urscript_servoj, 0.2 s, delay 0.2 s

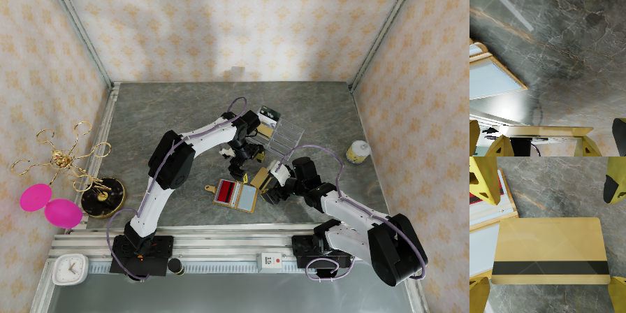R joints 25 60 17 -5 -21 -20, 215 -135 54, 42 60 -68, 81 -59 -1, 84. L joints -40 129 105 -61 31 -99, 263 -77 59, -30 -41 -86, 81 -58 -1, 92. Camera -189 15 960, 49 -2 -87, -1 -100 2
servoj([0.4365, 1.0413, 0.3001, -0.0824, -0.3652, -0.3520]) # right
rq_move(24) # right
servoj([-0.7009, 2.2529, 1.8345, -1.0614, 0.5332, -1.7262]) # left
rq_move(2) # left

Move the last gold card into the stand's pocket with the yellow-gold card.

rq_move(54) # right
servoj([-0.7305, 2.2441, 1.8144, -1.0269, 0.5292, -1.7563]) # left
rq_move(0) # left
